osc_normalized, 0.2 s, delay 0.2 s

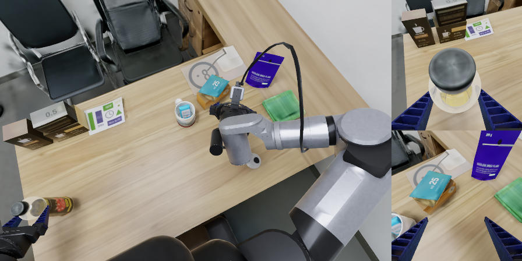R 420 -409 191, 63 -44 -64, -57 -82 0, 103. L 369 361 194, 77 -28 -58, -34 -94 0, 69. Camera 164 -129 892, 30 -14 -94, -43 -90 -1

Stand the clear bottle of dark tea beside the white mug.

[0.000, 0.000, 0.000, 0.000, 0.000, 0.000, -1.00, 0.048, -0.160, 0.037, 0.001, -0.005, -0.034, -0.03]
